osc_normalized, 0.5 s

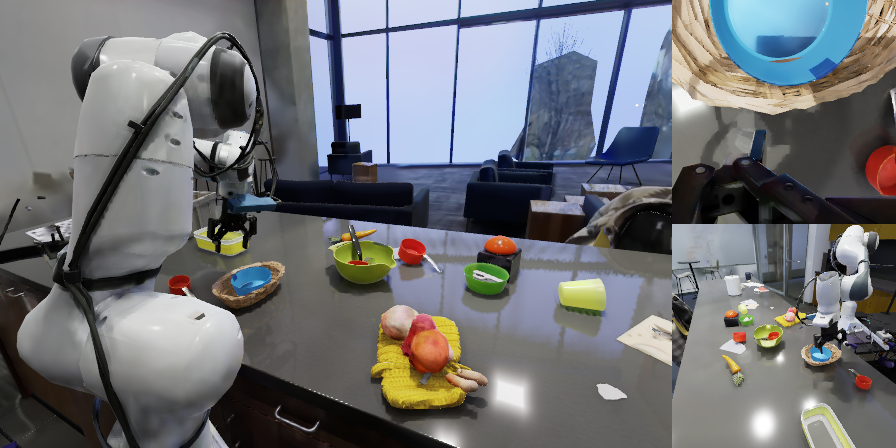R 355 500 128, -19 9 -98, -98 -1 19, 84. Camera -37 -377 504, 65 69 -33, 71 -70 -6

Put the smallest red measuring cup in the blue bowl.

[-0.342, 0.269, 0.001, 0.106, -0.112, 0.079, -0.90]
